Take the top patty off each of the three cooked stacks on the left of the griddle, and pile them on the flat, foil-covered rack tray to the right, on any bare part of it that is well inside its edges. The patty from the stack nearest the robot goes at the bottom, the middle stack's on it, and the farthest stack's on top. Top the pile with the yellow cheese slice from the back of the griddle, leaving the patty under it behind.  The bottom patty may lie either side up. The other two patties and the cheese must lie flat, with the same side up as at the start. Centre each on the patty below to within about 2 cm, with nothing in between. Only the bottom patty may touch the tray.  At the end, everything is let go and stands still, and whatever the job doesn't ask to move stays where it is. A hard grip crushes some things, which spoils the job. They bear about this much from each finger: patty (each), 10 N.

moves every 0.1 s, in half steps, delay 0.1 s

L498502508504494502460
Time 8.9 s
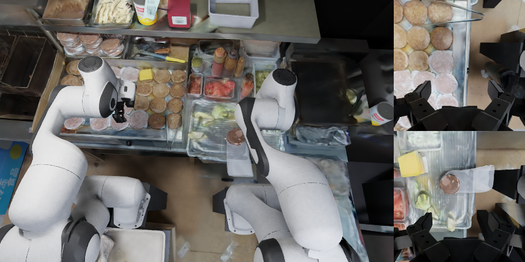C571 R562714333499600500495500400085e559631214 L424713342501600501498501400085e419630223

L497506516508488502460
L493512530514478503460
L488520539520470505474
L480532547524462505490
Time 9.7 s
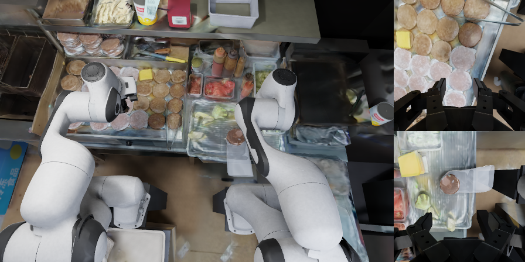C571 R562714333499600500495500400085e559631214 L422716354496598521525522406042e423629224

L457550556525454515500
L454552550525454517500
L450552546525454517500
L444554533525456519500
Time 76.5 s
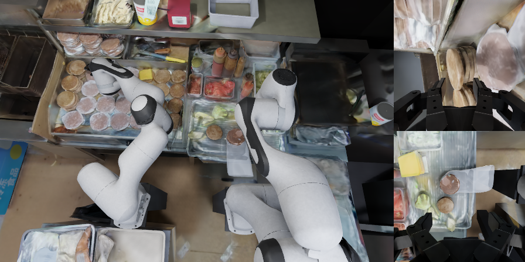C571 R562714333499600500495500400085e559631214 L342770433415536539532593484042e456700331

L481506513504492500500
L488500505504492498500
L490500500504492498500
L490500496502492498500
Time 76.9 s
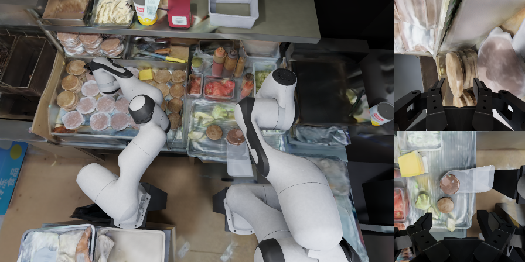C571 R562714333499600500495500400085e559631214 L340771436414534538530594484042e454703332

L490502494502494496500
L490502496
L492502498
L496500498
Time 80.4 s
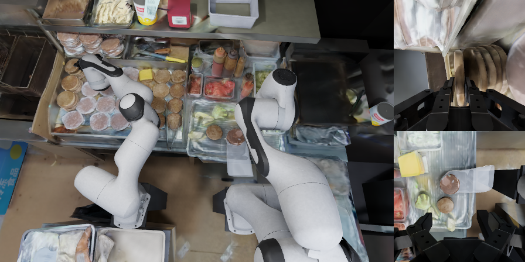C571 R562714333499600500495500400085e559631214 L324768440411529535526596487017e442708336

L496498508506502504500
L496502504
hold
hold
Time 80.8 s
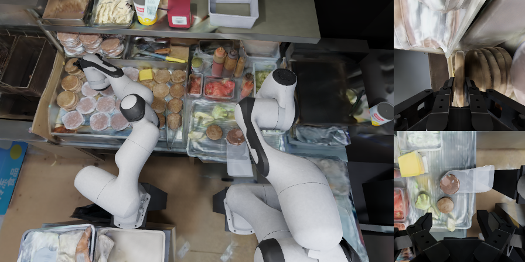C571 R562714333499600500495500400085e559631214 L323768441411526536524596490017e442710336

L504498494504502508500
L507498488507500518500
L515494479507500518500
L523494471505500518500e547534480
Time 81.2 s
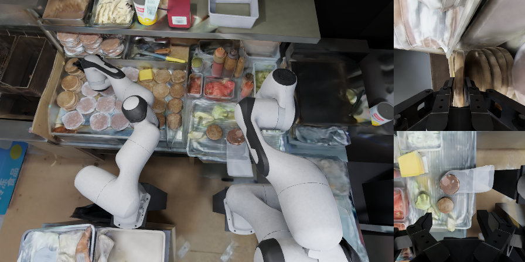C571 R562714333499600500495500400085e559631214 L323768441410523538521597491017e443714336

L532490461503498512500e555508481
L536480454502496508500
L538458452500496504500
L540442452498494504500
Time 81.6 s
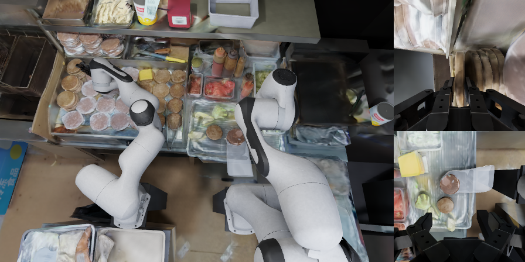C571 R562714333499600500495500400085e559631214 L327769440410516540515599494017e447719333

L538428452496494502500
L536420454496494498500
L528422455494494496500e549402488
L522428455494494494500e539398490
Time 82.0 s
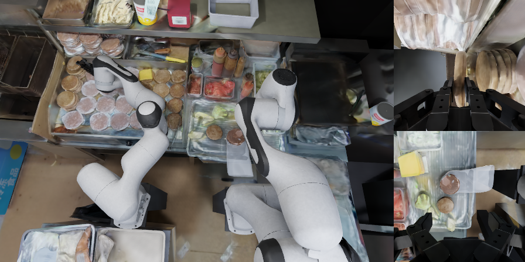C571 R562714333499600500495500400085e559631214 L332759438409512540511599496017e454715331

L514454459494494492500
L508478460494494492500
L506498464492496492500
L506510466492496494500
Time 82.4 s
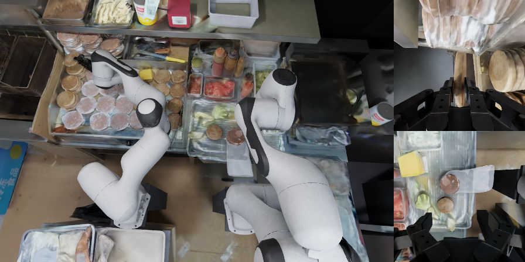C571 R562714333499600500495500400085e559631214 L334750437409512540512599497017e457708331

L508516466492496494500
L508514468492496496500
L507512472494496494500
L507504480496498494500
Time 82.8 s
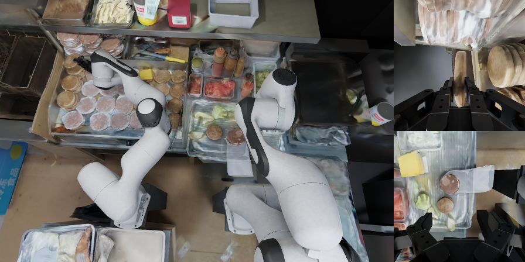C571 R562714333499600500495500400085e559631214 L334751434409514539512599494017e457706330

L506498490
L502496496
hold
L498500504
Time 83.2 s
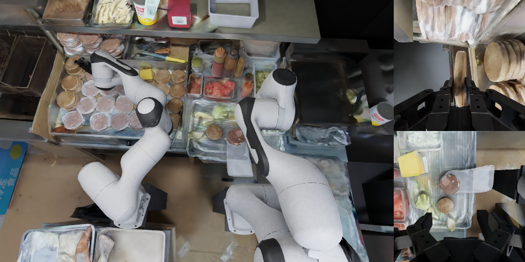C571 R562714333499600500495500400085e559631214 L335751432409517538515599494017e459703330

L496502504
L496504504
L496502504
L496502506
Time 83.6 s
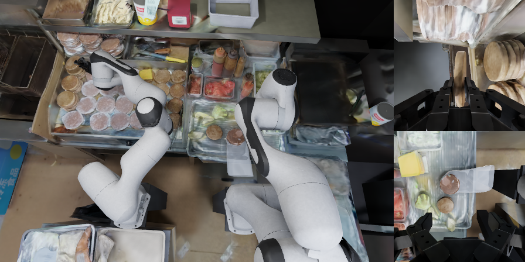C571 R562714333499600500495500400085e559631214 L335751432409517538516599494017e459702330

L496500506
L496500506
L496500506
L498500506
L498500506
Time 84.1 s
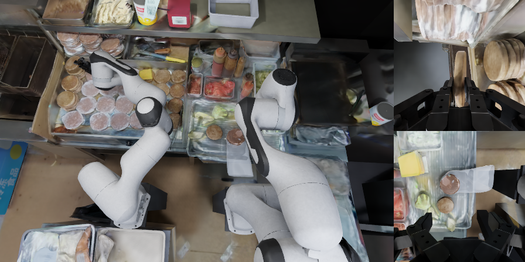C571 R562714333499600500495500400085e559631214 L335751432409517538516599493017e459703330

L500500506
L500500506
L500498506
L500498506
L498496504
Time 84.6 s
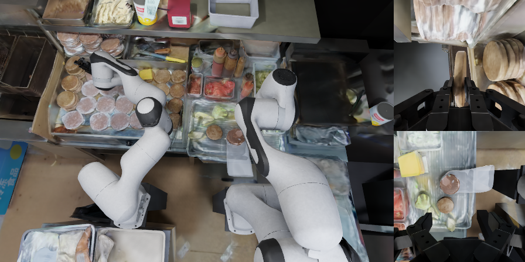C571 R562714333499600500495500400085e559631214 L335752432409517538515599492017e459703330

L498496502
L498496500
hold
hold
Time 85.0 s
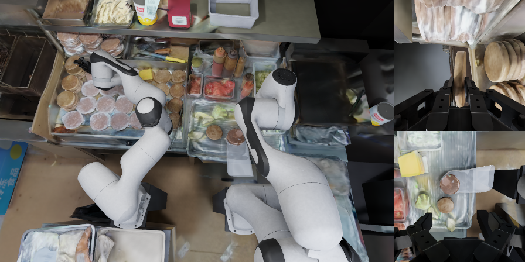C571 R562714333499600500495500400085e559631214 L334751433409516538514599493017e458703330

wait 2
L514498493
L529494487502502500500
L555486475502504502500
L580478458504506504500
L607470439504510506500
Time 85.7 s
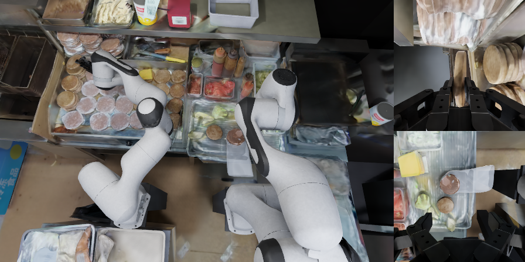C571 R562714333499600500495500400085e559631214 L338751433410517540515599493017e461704328

L626464424504512506500
L642460411504514508500e634506384
L651460401504514508500
L655462399502516506500
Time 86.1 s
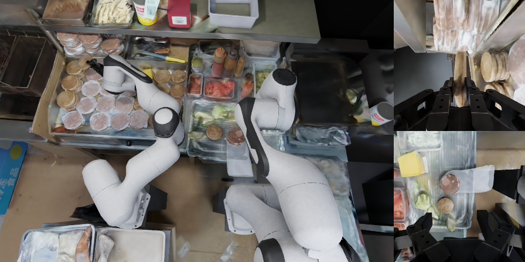C571 R562714333499600500495500400085e559631214 L356747428413514548512599494017e475705317

L653468399500518506500
L651474399500518504500
L647480401500520504500
L647488405498520504500
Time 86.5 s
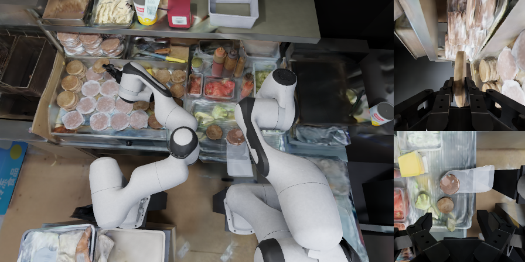C571 R562714333499600500495500400085e559631214 L382741419419511557510599494017e491704297

L647494407498522504500
L646498411498524502500
L644500415496524502500
L644502419496526502500
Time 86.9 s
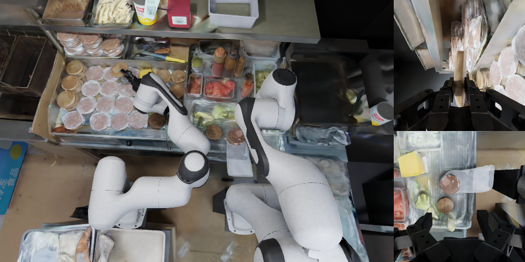C571 R562714333499600500495500400085e559631214 L408739410428510568508600494017e499704275

L642502421496528502500e507486348
L642506421494528502500
L642506423494528502500
L640508423494530502500
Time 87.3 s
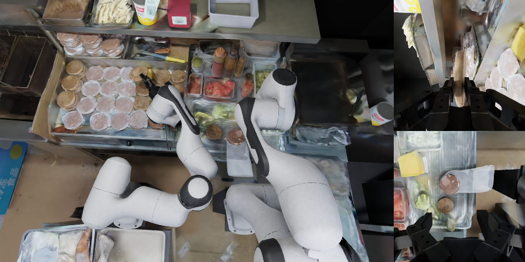C571 R562714333499600500495500400085e559631214 L434738403440509580507600494017e501704254

L638510423494530502500e476484371
L636512418494530502500
L634512418494530502500
L630522414494530502500
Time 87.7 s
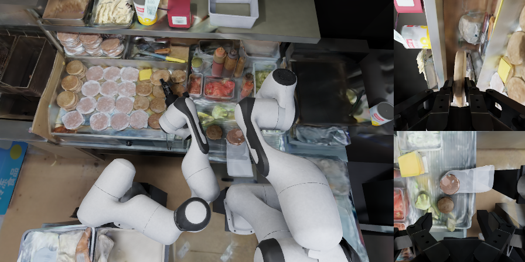C571 R562714333499600500495500400085e559631214 L460737395456508590505600493017e498704236

L626532412492532502500
L619552408492532502500
L613568407492532502500
L605584409492530502500
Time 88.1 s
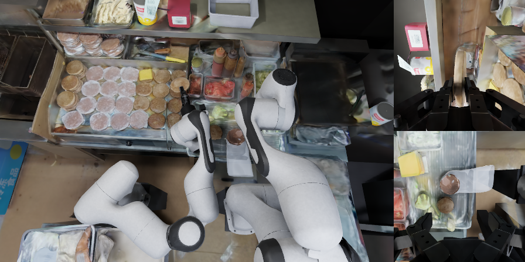C571 R562714333499600500495500400085e559631214 L484740384474510596504599490017e493705221

L602592413494530504500
L602598419494528504500
L604604425496528504500
L599618433494524504500
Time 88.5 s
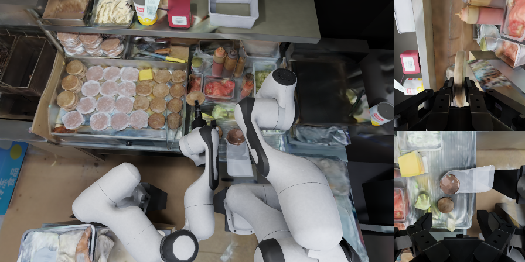C571 R562714333499600500495500400085e559631214 L503752371491515598503599485017e487708211

L595628439494520504500
L581640446492516504500
L572648451490512504500
L558644451488510503500
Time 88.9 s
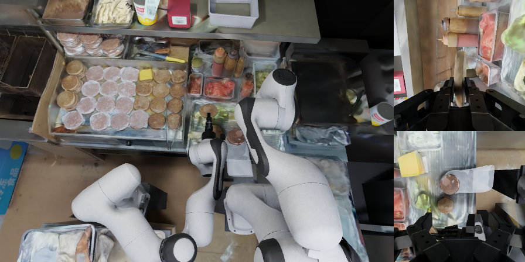C571 R562714333499600500495500400085e559631214 L519770362502520598501598480017e484713208

L548636450486508503500
L534616454488504503500
L526598455488502503500
L516574463490500502500
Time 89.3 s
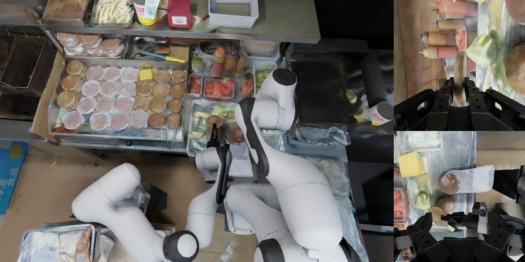C571 R562714333499600500495500400085e559631214 L528788354508527596498596473017e484717209

L510560466492500502500
L499538476494498502500
L495526482e508478504
L491516488e508478504
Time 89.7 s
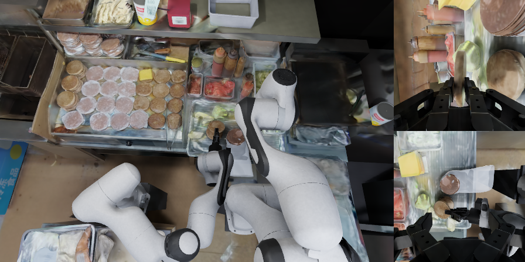C571 R562714333499600500495500400085e559631214 L531795351509530595497595470017e484718210

L491514488
L491514488
L491514486
L493512484
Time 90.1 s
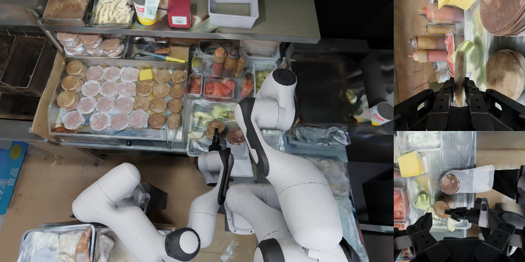C571 R562714333499600500495500400085e559631214 L531796351509530595498595470017e485717210

L495506486
L496502490
L496498496
L496498502
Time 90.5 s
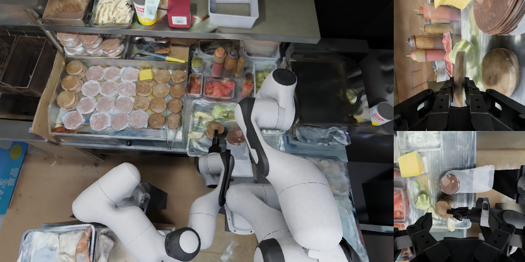C571 R562714333499600500495500400085e559631214 L530798349508531595497595469017e485715210

L494498504
L494500504
L496500502
hold
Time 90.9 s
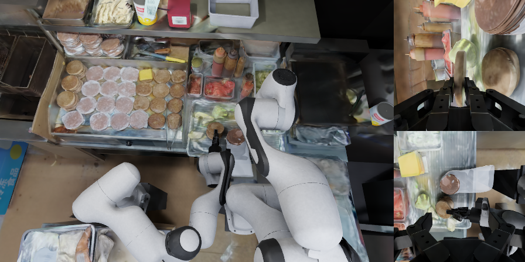C571 R562714333499600500495500400085e559631214 L530798350507532595498595468017e486714211

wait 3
L496524506508502500500
L491550514514502501500
L493562514514502499500
L503568514512504497500
